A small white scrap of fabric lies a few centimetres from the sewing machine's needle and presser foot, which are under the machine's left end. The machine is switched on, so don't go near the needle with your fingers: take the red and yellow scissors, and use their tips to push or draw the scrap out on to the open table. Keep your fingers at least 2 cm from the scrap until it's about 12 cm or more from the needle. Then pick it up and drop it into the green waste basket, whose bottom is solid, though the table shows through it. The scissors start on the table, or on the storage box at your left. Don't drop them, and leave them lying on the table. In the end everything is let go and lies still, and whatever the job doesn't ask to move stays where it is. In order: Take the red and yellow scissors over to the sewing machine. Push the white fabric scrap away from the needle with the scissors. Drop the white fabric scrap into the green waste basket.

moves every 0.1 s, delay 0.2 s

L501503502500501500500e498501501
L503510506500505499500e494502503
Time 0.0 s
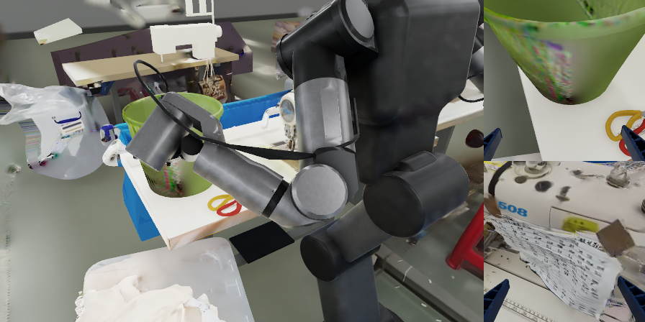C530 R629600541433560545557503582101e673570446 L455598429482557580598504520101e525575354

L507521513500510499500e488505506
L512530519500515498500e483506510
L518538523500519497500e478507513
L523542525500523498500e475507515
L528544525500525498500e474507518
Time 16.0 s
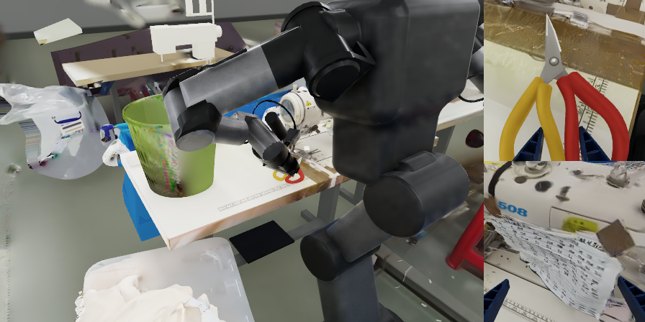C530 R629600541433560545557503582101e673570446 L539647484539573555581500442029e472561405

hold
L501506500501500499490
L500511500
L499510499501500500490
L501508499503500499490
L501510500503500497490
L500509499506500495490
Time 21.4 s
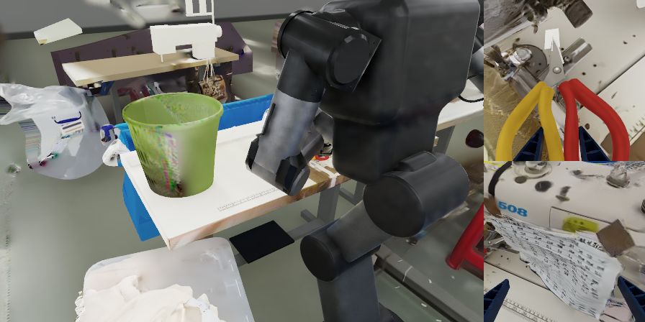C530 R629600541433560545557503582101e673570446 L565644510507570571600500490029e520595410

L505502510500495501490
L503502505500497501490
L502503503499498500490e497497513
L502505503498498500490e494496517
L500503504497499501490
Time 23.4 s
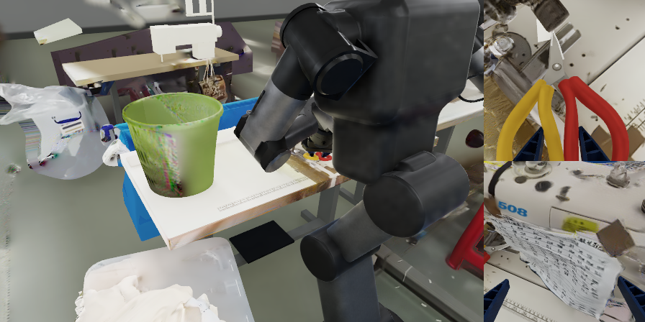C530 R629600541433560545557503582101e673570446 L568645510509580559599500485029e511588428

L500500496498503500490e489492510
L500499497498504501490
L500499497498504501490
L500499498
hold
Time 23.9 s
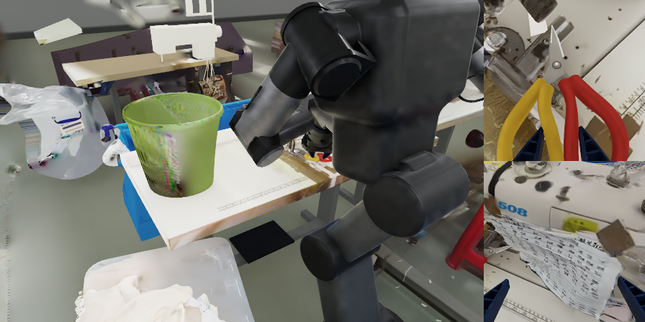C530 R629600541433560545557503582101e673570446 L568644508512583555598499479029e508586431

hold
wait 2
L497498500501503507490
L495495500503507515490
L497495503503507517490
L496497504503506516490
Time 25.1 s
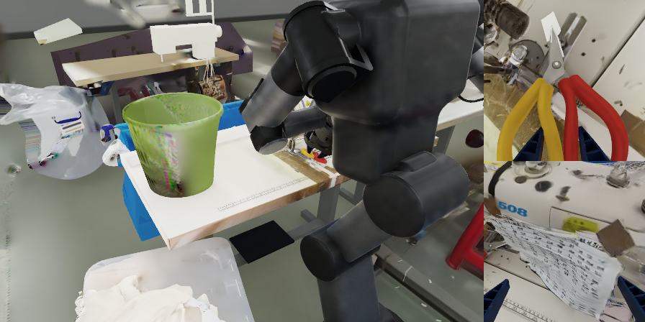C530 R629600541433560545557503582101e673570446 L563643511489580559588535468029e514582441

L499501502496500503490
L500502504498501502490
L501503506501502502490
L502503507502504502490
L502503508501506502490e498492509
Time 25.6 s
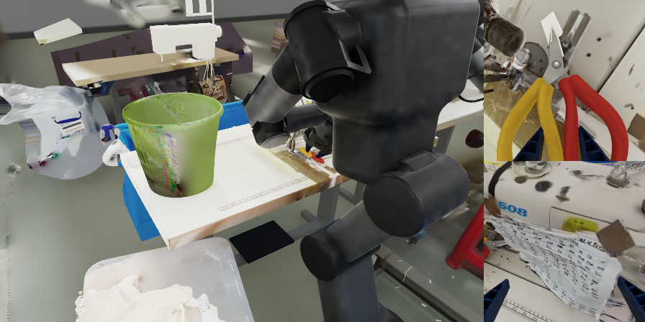C530 R629600541433560545557503582101e673570446 L562644513486581557585539465029e515580445

L502502509501505501490e497491509
L502502508500503500490
L502502505500502499490
L504501504499502498490
L504500504498502498490
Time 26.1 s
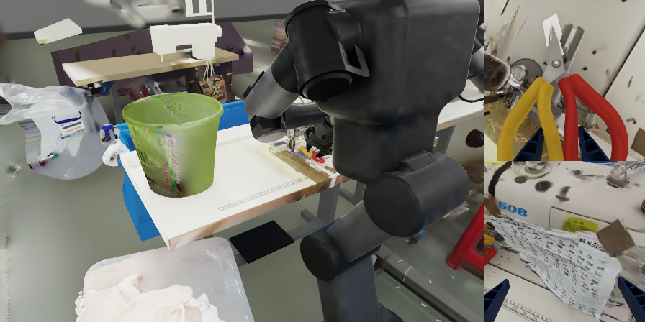C530 R629600541433560545557503582101e673570446 L564645516490580559582540459029e515578448

L504499505498501498490
L502500503
L503500502499502499490e499493507
L504500502498503499490e498491508
L503500503498503500490
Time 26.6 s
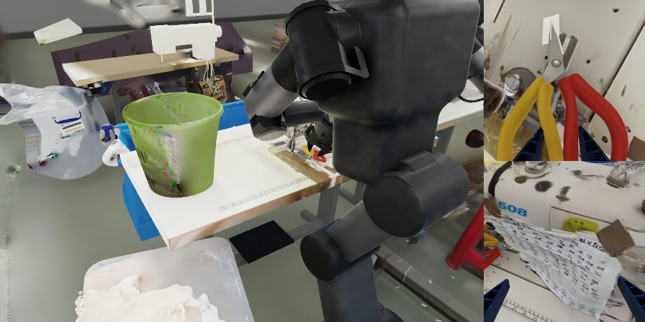C530 R629600541433560545557503582101e673570446 L567645518495582557582536455029e515576449

L503500500498502499490
L503500498498502499490
L503500497
L502500497499502499490
L502500498
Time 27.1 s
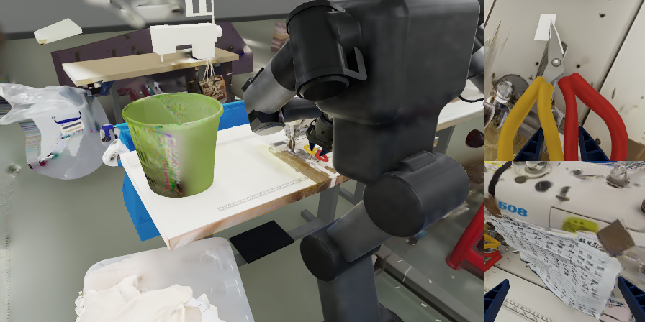C530 R629600541433560545557503582101e673570446 L568645518498584554580534451029e514574451

L501501498499501499490
L501501497499502499490e496494504
L501500496498502499490e495493505
L500500497
L501500497499502499490
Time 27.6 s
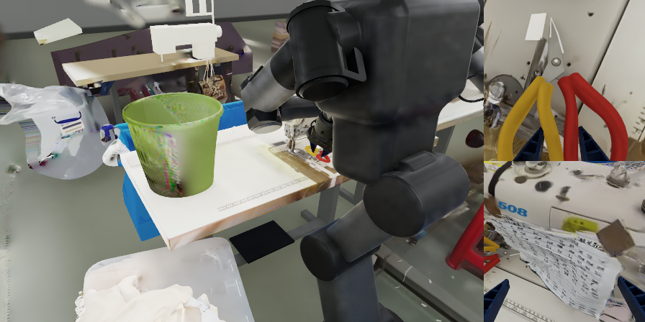C530 R629600541433560545557503582101e673570446 L569645516501585553579532447029e512573451

L500500497
hold
hold
hold
hold
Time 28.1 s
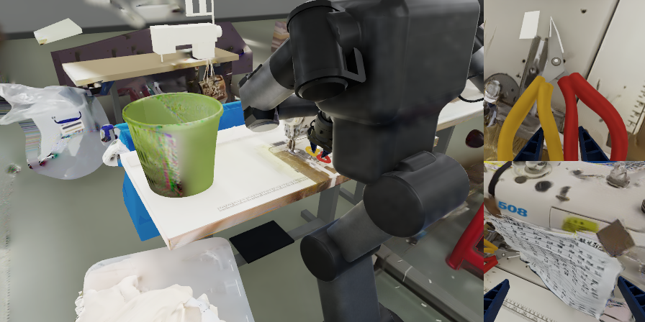C530 R629600541433560545557503582101e673570446 L569645515503585552578530446029e511573451

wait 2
L500499500502499499490
L499497501504499498490
L496500503503496498490
L493503506503492499490
L495504506502493500490
L499503505500496500490
L499502503498497500490
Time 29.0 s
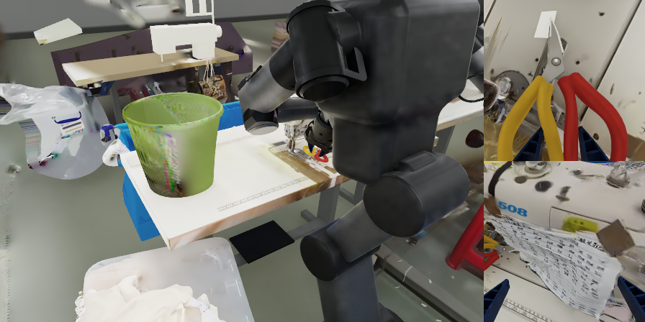C530 R629600541433560545557503582101e673570446 L567646517500583556583532453029e511573450

L500501502497498501490
L501501504499501501490e504493508
L503502507501503500490e500493507
L502502507501504501490
L502502505501505501490
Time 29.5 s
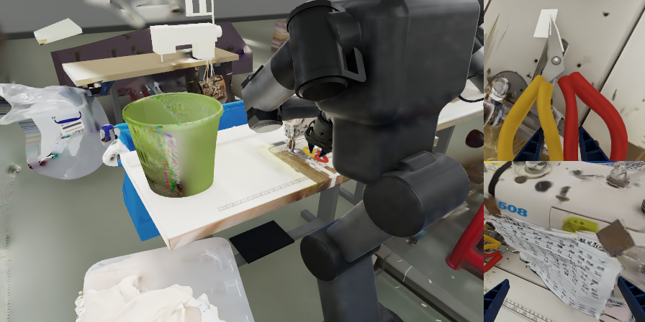C530 R629600541433560545557503582101e673570446 L568647519500584554583531453029e513572452

L504501503500506499490
L504500501498506499490
L503499500498505500490
L504498498498504499490
L504498494497503499490
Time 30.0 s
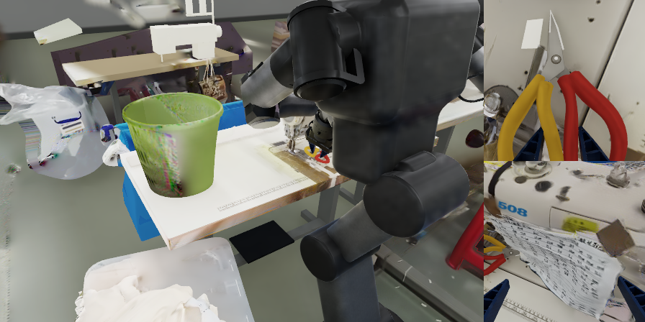C530 R629600541433560545557503582101e673570446 L570647519505585552577529443029e512571454

L505498491497503498490
L505499489498503498490
L503499488498503498490
L502500491498502499490e495494502
L501500491498502499490e495494503
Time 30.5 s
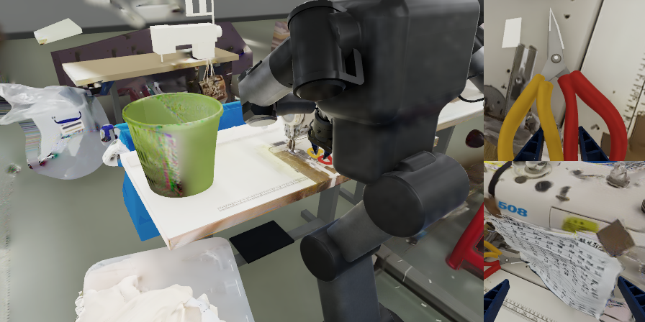C530 R629600541433560545557503582101e673570446 L572647514511588546574524437029e510569454

L501499489497503499490
L501500490498502499490
L501499490498501498490
L501499487497501498490
L501500488497501498490
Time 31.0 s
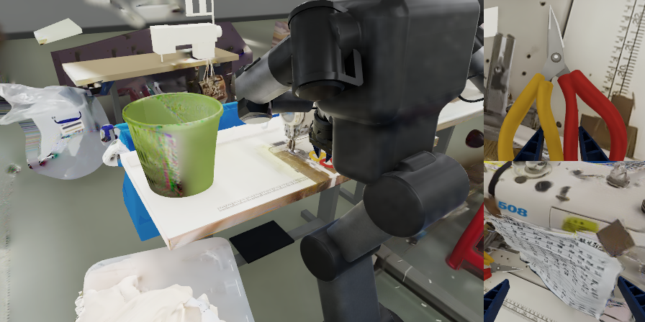C530 R629600541433560545557503582101e673570446 L573647509514590541572519434029e507568454

L501500488497501498490
L501500486496501498490
L501500487497501498490
L500500488497500498490
L500500487497500498490
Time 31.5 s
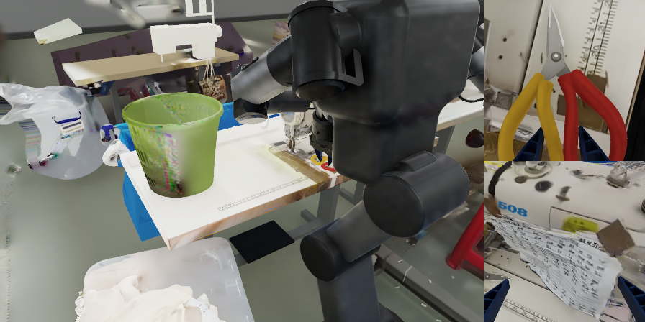C530 R629600541433560545557503582101e673570446 L574647502518592535571512431029e504567452

L500499488497501499490
L500500491
L500500493498500499490
L500500492
L500500492498500499490
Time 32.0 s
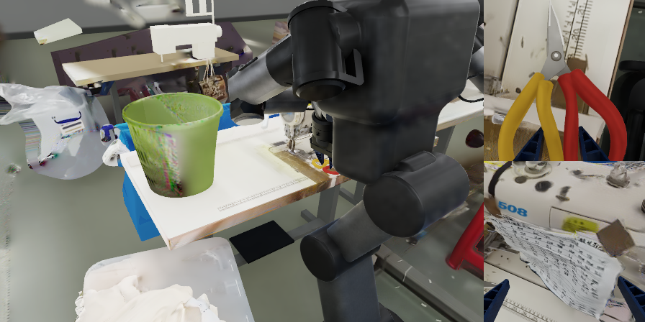C530 R629600541433560545557503582101e673570446 L574647496520593530571507430029e502567451

L500500493e496496501
L499500494499500499490
L499499495
L500500496499500499490
L499494497
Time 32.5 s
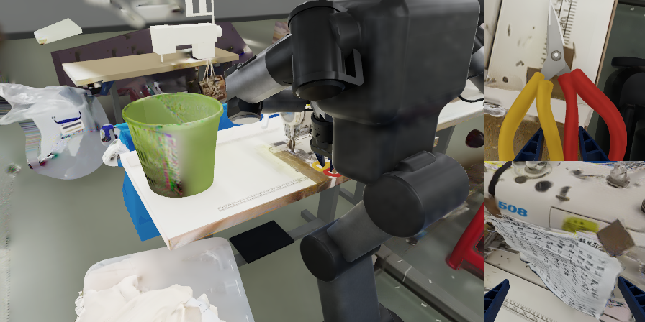C530 R629600541433560545557503582101e673570446 L573647493522594527570504429029e500566451

L498488499
L498485501
L498490501
L499496501
hold
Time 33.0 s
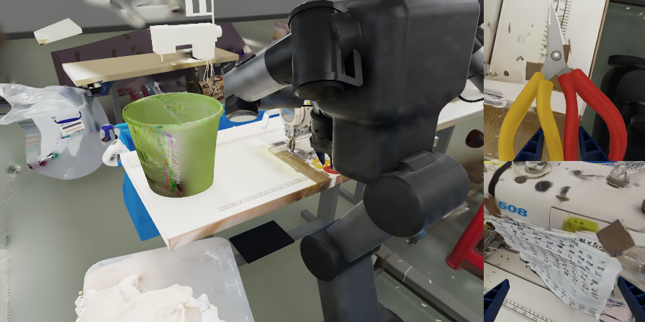C530 R629600541433560545557503582101e673570446 L573643491523594526570503429028e498565450

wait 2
L497499502501499499490e496502495
L488501503502495495490e485508481
L475504502503491491490e472514462
L461507498504488490490e466516444
L450509492506486491490e465513432
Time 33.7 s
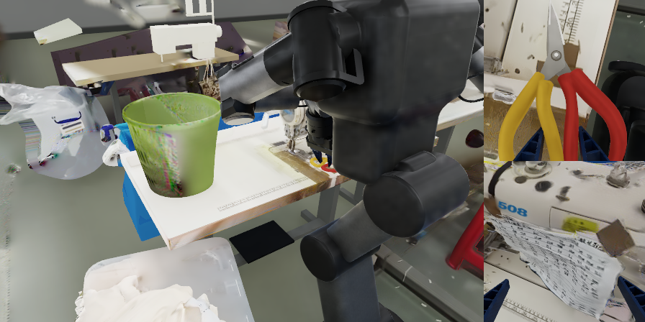C530 R629600541433560545557503582101e673570446 L568643493527591531575500433028e492567441

L444510484506487494490e470507428
L445509478505489497490e477500432
L455506478504492499490e485496445
L473504484502496501490e492496466
L490501493e498499487
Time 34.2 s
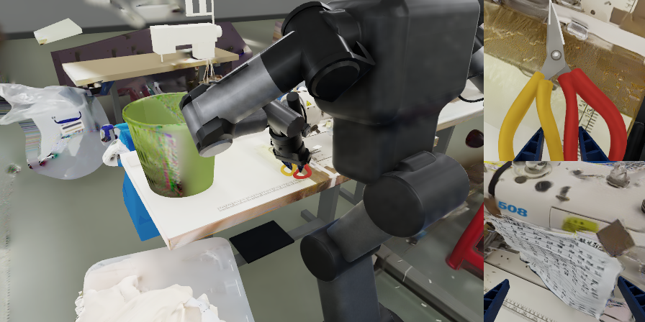C530 R629600541433560545557503582101e673570446 L541647486527585546586500449028e479570414

hold
hold
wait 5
L500506500
L500512500
L501515499
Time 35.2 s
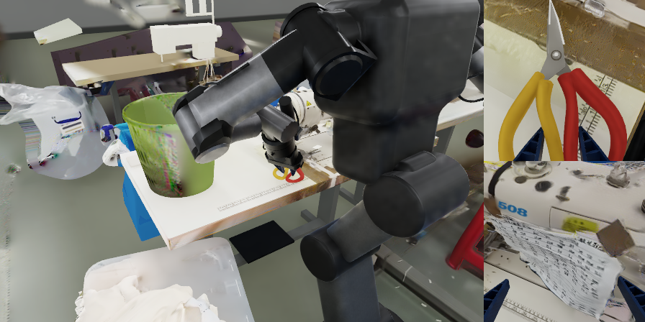C530 R629600541433560545557503582101e673570446 L538647485526584547587500450028e478570407

L501510499
L501507499
L501506500
L501505499500500499514
L501502499500500499514
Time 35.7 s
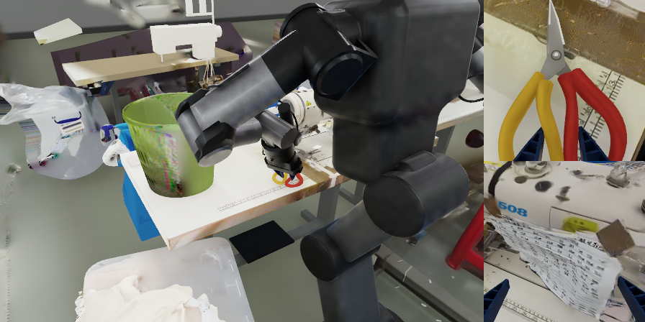C530 R629600541433560545557503582101e673570446 L538652485526584547587500451028e479571407

L500501499499500500511
hold
hold
hold
hold
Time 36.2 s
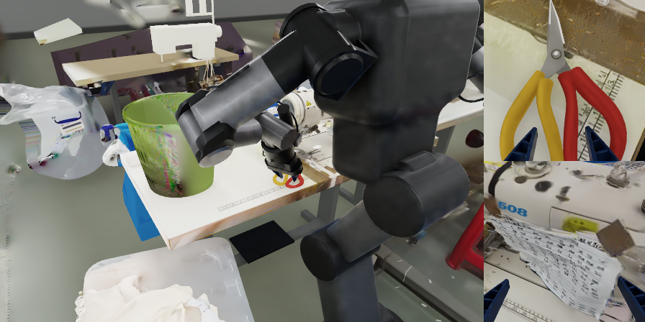C530 R629600541433560545557503582101e673570446 L539652484527584547587500450041e479571405

L500500501507502497500
L501500501513504493500
L498504496513504491500
L498503497513504491500
L498503497513504491500
L498504497513505491500
L498505497512505491500
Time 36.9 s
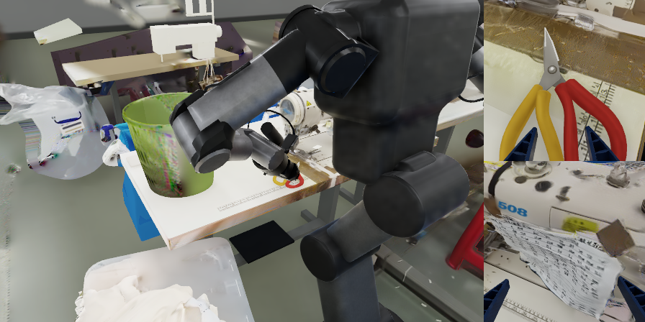C530 R629600541433560545557503582101e673570446 L540651486544563564582500443041e478570398

L498504498512505491500
L499502499507503495460
L499502499501501499460
L501500501500500500473
L500500501500500500473
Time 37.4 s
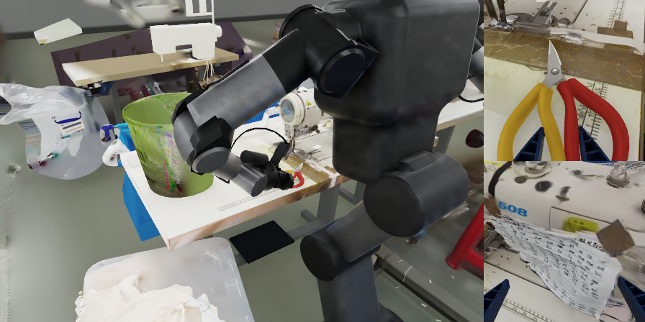C530 R629600541433560545557503582101e673570446 L539653485555547569578500437029e478569398

L500500500500500500473
L500494500
L500488500
L500489501
L500490503498499501490
L501488504496498503490
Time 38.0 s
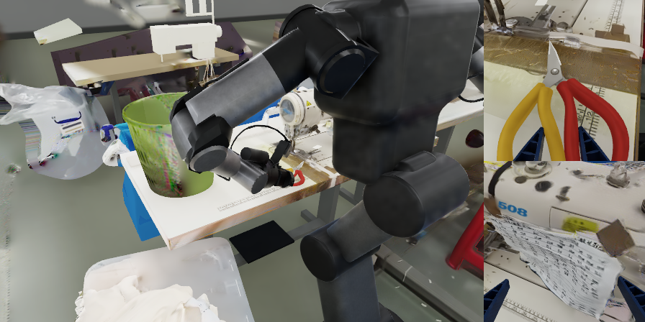C530 R629600541433560545557503582101e673570446 L540650485555547569578500437029e477568397

L502483506497499503490
L503483504496499502490
L501490503
L500494503
hold
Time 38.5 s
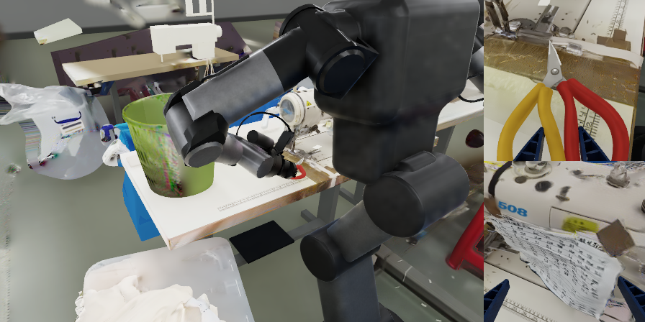C530 R629600541433560545557503582101e673570446 L541644486552554566579499439029e475565397

hold
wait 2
L505498504499499502490
L509498508498498503490
L514495510499499502490
L512496509499499502490
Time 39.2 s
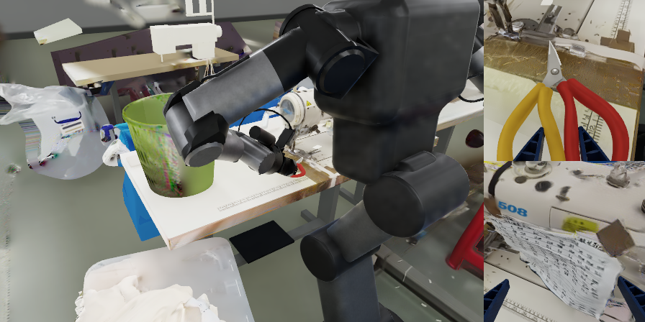C530 R629600541433560545557503582101e673570446 L542644488549557566580501440029e475566397

L511496508498498502490
L512496508498498502490
L513495509499498503490
L513495509499498503490
L513495508499498503490
